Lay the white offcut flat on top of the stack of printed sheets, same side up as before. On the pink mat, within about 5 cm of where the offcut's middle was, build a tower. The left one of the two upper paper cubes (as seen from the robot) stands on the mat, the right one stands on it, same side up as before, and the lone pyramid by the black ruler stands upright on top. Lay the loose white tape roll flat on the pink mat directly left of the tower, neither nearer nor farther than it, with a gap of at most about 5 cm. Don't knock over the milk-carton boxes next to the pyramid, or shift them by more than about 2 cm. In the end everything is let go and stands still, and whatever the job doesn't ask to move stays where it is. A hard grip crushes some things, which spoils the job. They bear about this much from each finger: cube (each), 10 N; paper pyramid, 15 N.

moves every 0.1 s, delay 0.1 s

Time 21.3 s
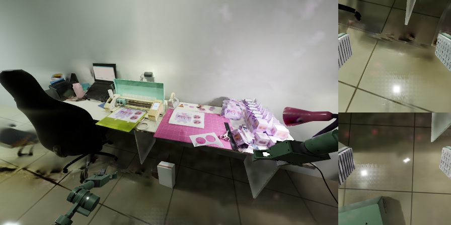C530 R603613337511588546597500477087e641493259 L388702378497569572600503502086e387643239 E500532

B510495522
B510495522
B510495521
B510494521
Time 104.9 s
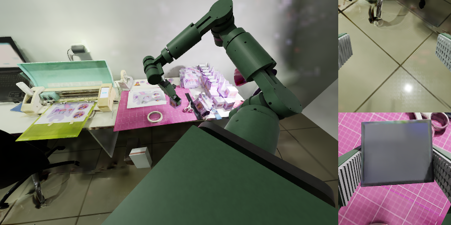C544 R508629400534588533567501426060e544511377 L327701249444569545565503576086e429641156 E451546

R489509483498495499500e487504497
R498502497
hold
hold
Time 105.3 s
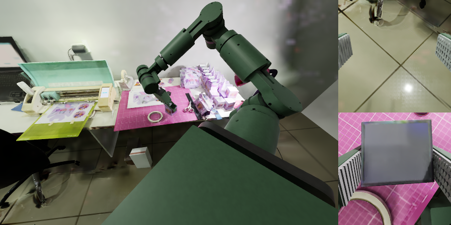C544 R506631396533589532570500429060e537513375 L327701249444569546565503576086e429641156 E451546

hold
R500506500e497503501
R500518500e493508502
R501521500e492510503
R501510500e496505502
hold
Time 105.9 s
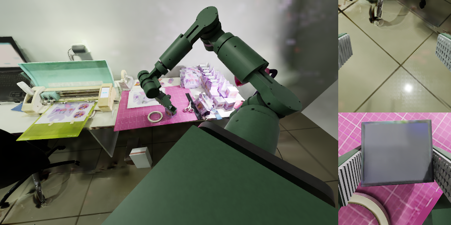C544 R506637396533589532571499429060e536515376 L327701249444569546565503576086e429641156 E451546

hold
hold
hold
R500500500500500500520
R500500500500500500520
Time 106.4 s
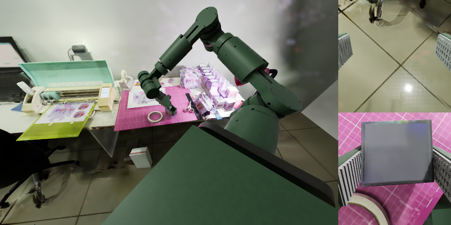C544 R506637396533589532571499429064e536515376 L327701249444569546565503576086e429641156 E451546

R500500500500500500516
R500500500500500500505
hold
hold
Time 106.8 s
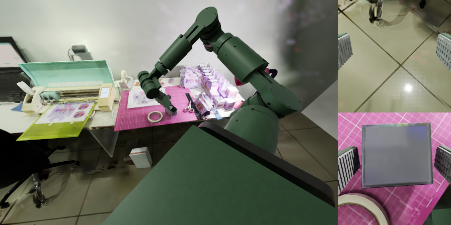C544 R506637396533589532571499429079e536515376 L327701249444569546565503576086e429641156 E451546

hold
R499494499
R498489498
R498487498
R498486499
R498492500
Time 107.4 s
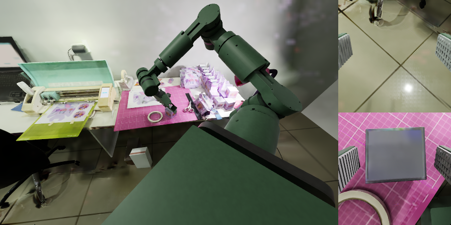C544 R505632395534588532570499429079e537513375 L327701249444569546565503576086e429641156 E451546

R498492499
R499488498
R498486498
R497486498
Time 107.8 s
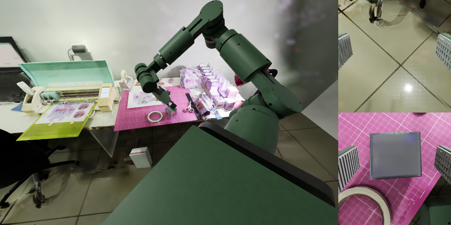C544 R505628395534588532570499429079e538511374 L327701249444569546565503576086e429641156 E451546

R498492499
R499498500
hold
hold
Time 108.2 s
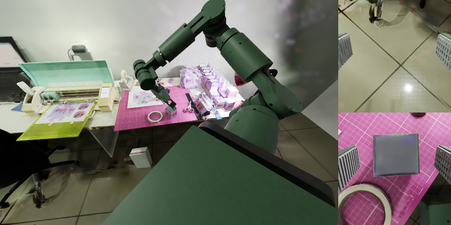C544 R504625394533589532570499429079e540510375 L327701249444569546565503576086e429641156 E451546

hold
R511498512502503499500e506500503
R542492542505512496500e520502511
R584485571509522491500e539504519
R623480579510529487500e553508523
R652479566509533484500e564512523
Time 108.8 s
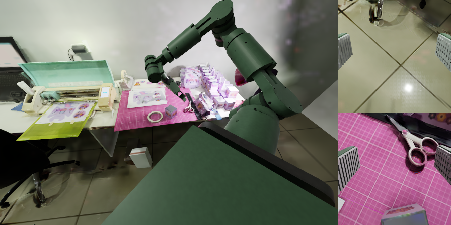C544 R538619421554579530547501412079e554513380 L327701249444569546565503576086e429641156 E451546

R663481540506533482500e567516518
R652484512503530482500e561517512
R620488494500524485500e549516506
R572493490499515491500e531511502
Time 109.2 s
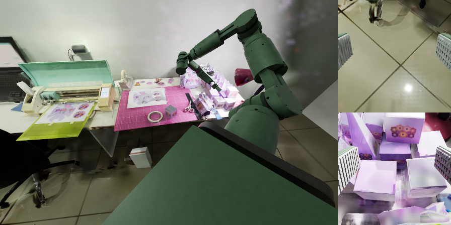C544 R595612430578562507509500400079e575518386 L327701249444569546565503576086e429641156 E451546

R527498495500506497500e512503500
R505500499
hold
hold
